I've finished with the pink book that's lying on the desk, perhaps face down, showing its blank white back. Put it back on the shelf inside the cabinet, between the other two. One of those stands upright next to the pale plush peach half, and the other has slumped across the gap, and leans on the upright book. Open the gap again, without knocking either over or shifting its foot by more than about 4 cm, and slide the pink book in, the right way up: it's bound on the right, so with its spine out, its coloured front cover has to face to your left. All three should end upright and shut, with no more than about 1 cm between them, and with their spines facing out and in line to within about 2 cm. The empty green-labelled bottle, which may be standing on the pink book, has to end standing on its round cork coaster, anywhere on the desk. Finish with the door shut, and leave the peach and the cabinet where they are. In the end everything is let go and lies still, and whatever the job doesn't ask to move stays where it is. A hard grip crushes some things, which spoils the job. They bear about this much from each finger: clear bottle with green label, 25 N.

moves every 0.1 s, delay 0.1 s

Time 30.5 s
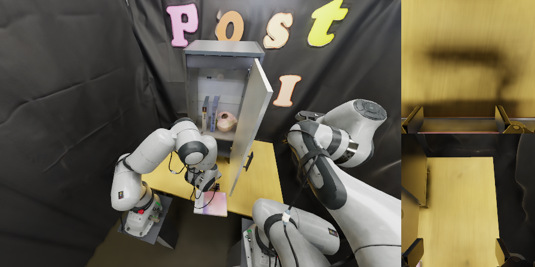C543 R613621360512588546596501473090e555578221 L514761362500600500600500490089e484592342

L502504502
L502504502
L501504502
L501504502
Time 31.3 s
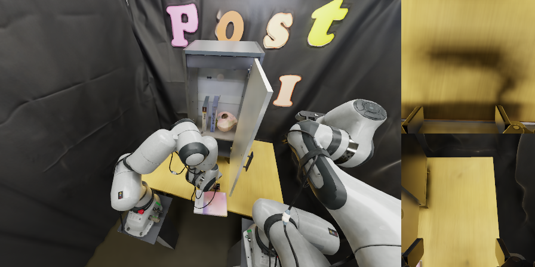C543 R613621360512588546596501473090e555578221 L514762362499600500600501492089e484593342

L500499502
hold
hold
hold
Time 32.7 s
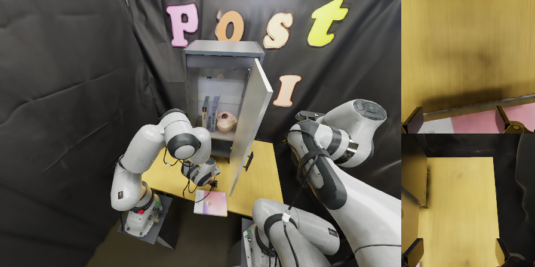C543 R613621360512588546596501473090e555578221 L509748364500600502596501472089e476580340

L486483491498571500500
L492488497499576499500
L493490500499578499500
L493490501499579499500
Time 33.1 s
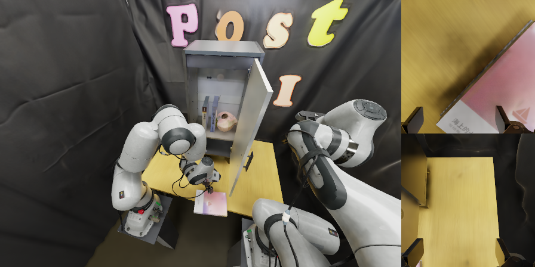C543 R613621360512588546596501473090e555578221 L504745360499600500551501414089e471575342

L494489501499579499500
L495489500499579499500
L496489500499579499500
L497489501499579498500
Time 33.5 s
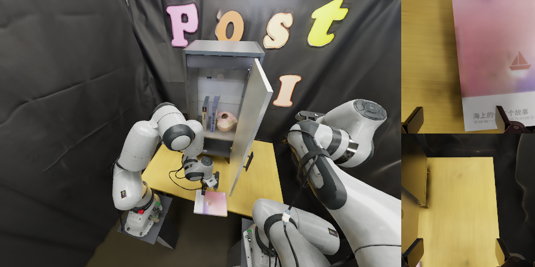C543 R613621360512588546596501473090e555578221 L503745359498600500472499404089e469575346

L499489502500579498500
L501489504500579498500
L503487497503562502471
L506484489507545506471
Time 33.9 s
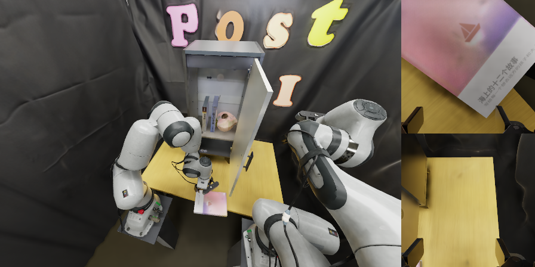C543 R613621360512588546596501473090e555578221 L502744358499600500412499453089e468575348

L506483482512532509472
L507480477515527510489
L508479476516525510500
L507479477516522510500
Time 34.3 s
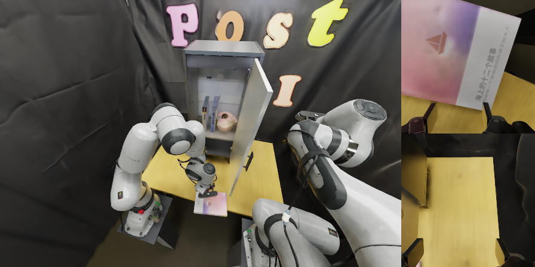C543 R613621360512588546596501473090e555578221 L502743353492599510401493487060e470574339

L504481480516521510500
L503483483516520510500
L502485483516520509500
L502486483516520509500
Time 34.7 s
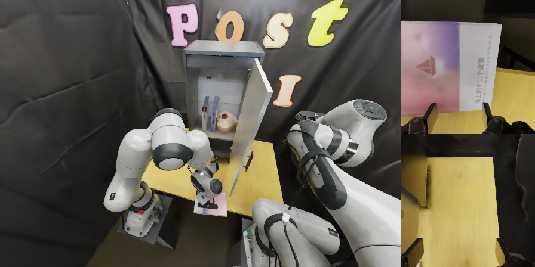C543 R613621360512588546596501473090e555578221 L503741345485595528402482508060e471572324

L503487481516520509500
L503489480516519510500
L503491478516519510500
L503494478516519510500
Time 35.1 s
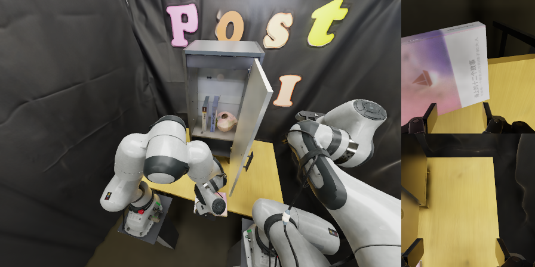C543 R613621360512588546596501473090e555578221 L503738339483587546407470523060e471572314

L502498478516520511500
L501502479516520512500
L501506479516520513500
L501508479517520513500
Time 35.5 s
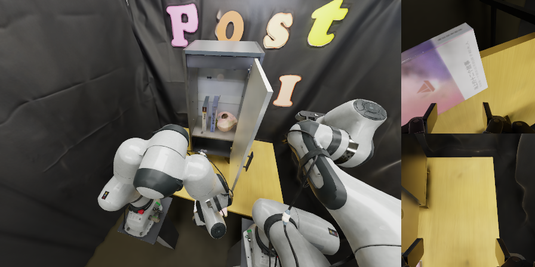C543 R613621360512588546596501473090e555578221 L503736334486579560415459533060e471574306

L501509480517520514500
L502509480517520514500
L502510480517519515500
L502510480517519515500
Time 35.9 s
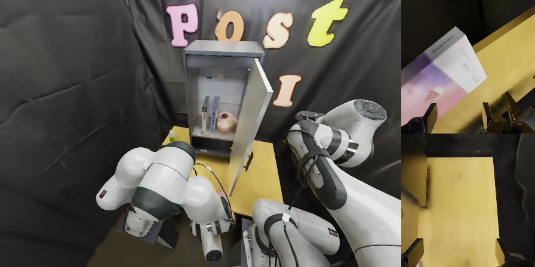C543 R613621360512588546596501473090e555578221 L503737328491566575427445540060e474580296

L502511481517519515500
L502511481518518515500
L501512482518518516500
L501513482519518516500
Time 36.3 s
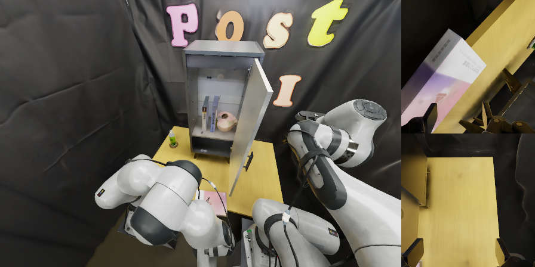C543 R613621360512588546596501473090e555578221 L503739322501549587443428541060e476591284

L502515483519517516500
L502516483519516516500
L502518484519516517500
L503519485520515517500
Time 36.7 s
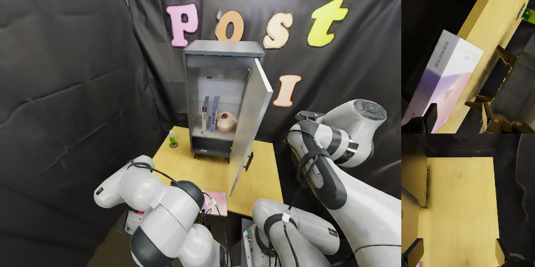C543 R613621360512588546596501473090e555578221 L504742318510535593457417536060e477601275

L503520487520515518500
L504522489521514518500
L505524491520513518500
L505523493519511517500
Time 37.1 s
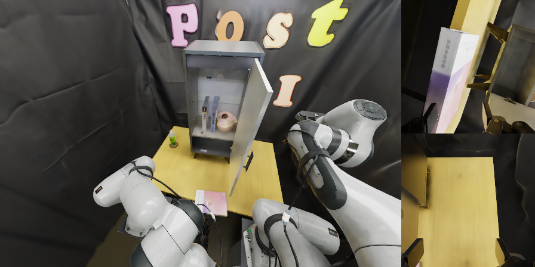C543 R613621360512588546596501473090e555578221 L507747315524518595476406524060e475617266

L504520495516508515500
L503516497513505513500
L503512499511503511500
L503509499510502510500
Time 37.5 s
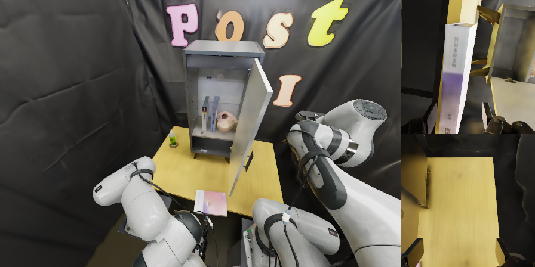C543 R613621360512588546596501473090e555578221 L508753314532508594487402513060e473629262

L503508500509502509500
L502508500509502509500
L501509500509502509500
L500507499508501508500
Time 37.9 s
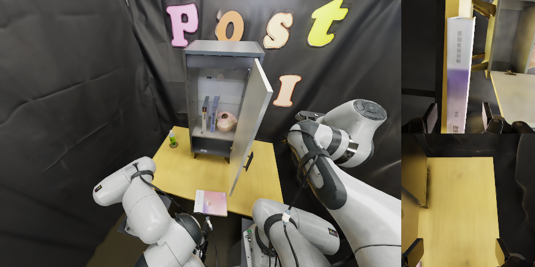C543 R613621360512588546596501473090e555578221 L511756314535504594493400506060e473635262

L498505499507501507500
L497502499505500506500
L496500499504499506500
L496499499504499505500
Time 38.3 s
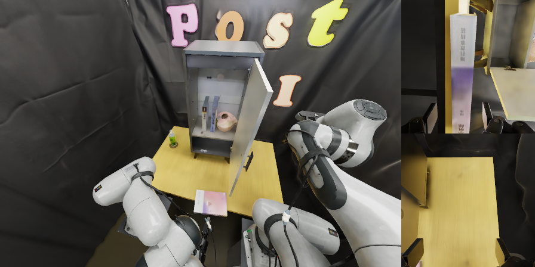C543 R613621360512588546596501473090e555578221 L511758314537501593495400503060e472638262

L496499499504499505500
L495499500503499504500
L495501500502499503500
L495501500
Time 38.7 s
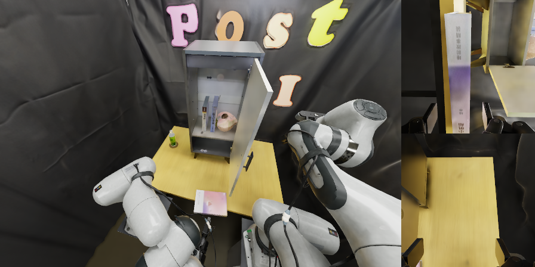C543 R613621360512588546596501473090e555578221 L512757313537500593499400501060e472639261

L495501500
L496500500
L496500500
L497499500
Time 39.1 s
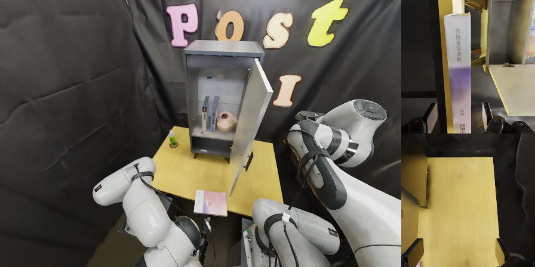C543 R613621360512588546596502473090e555578221 L511758314537500593500400499060e472639261

L498499500
hold
hold
hold
